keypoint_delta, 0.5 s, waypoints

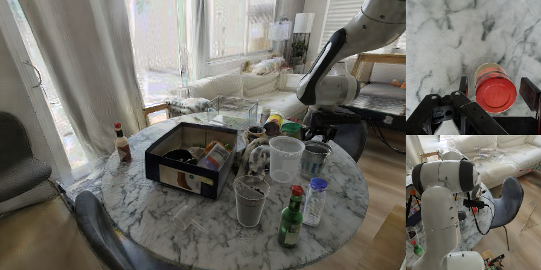R 458 472 780, 0 100 -1, -100 0 -3, 67. Camera 510, -1 46 89, 100 3 0

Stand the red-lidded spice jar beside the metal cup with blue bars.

R501503503496501502505501503
